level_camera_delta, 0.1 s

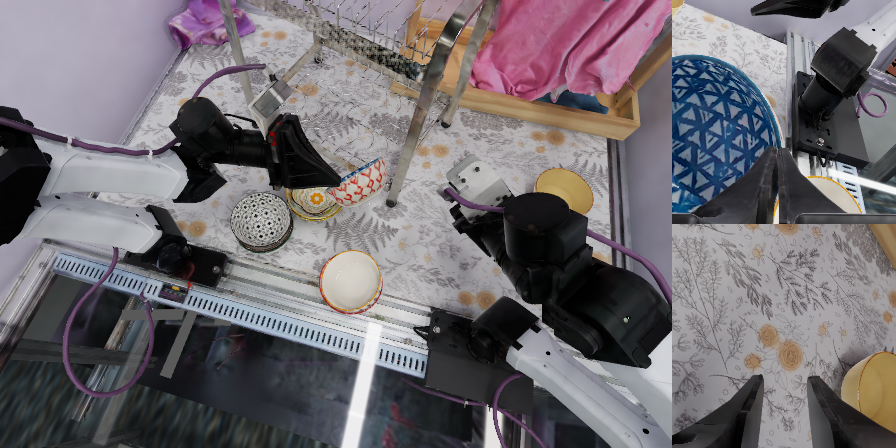R 230 498 253, -12 48 87, 72 -56 41, 24. L -6 480 295, 97 -12 -20, -24 -40 -88, 1. Camera 705, 0 91 41, 100 0 0

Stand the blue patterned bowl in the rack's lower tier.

R501498502502502501499 L502505506497496502499
